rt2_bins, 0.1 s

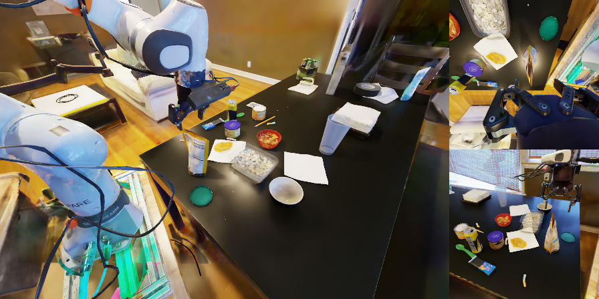R 329 96 242, -7 23 -97, -97 -24 1, 88. Camera 159 -420 575, 39 65 -66, 84 -54 -4

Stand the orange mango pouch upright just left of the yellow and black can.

0 128 128 128 128 128 128 0
